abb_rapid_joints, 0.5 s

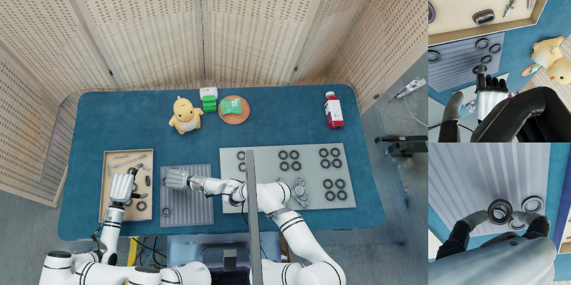R joints 101 -111 0 -53 -67 28 -19, 369 184 56, 22 -5 -97, 19 98 0, 37, tips 23 97 117, 18 128 142, -2 80 88, -16 86 79, -35 85 78. L joints -13 -69 -3 -95 87 81 5, 360 317 178, 40 -61 -68, 90 12 42, 102, tips -9 63 143, -4 154 153, 10 74 84, 22 85 73, 39 88 65. Camera 58 49 1342, 36 -2 -93, -4 -100 0
T_ROB_R: MoveAbsJ [101.4,-111.3,-0.3,-53.2,-66.9,27.6,-18.7], vmax, fine, tool0;
T_ROB_R: g_MoveTo 36.9;
T_ROB_R: Set_thumb [23.1,96.8,116.8];
T_ROB_R: Set_index [18.2,128.2,141.6];
T_ROB_R: Set_middle [-2.1,80.2,88.3];
T_ROB_R: Set_ring [-15.9,86.4,78.9];
T_ROB_R: Set_little [-35.0,85.4,77.6];
T_ROB_L: MoveAbsJ [-12.7,-69.4,-2.9,-95.2,87.4,80.7,5.1], vmax, fine, tool0;
T_ROB_L: g_MoveTo 101.9;
T_ROB_L: Set_thumb [-9.1,63.4,143.4];
T_ROB_L: Set_index [-4.0,154.0,153.1];
T_ROB_L: Set_middle [10.4,73.5,83.6];
T_ROB_L: Set_ring [21.7,85.3,73.0];
T_ROB_L: Set_little [38.6,87.9,65.4];

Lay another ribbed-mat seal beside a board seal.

T_ROB_R: MoveAbsJ [91.3,-97.8,-5.6,-78.2,-36.2,43.3,-43.1], vmax, fine, tool0;
T_ROB_R: g_MoveTo 33.1;
T_ROB_R: Set_thumb [23.1,96.8,116.9];
T_ROB_R: Set_index [18.2,128.3,141.6];
T_ROB_L: g_MoveTo 102.0;
T_ROB_L: Set_thumb [-9.1,63.2,143.5];
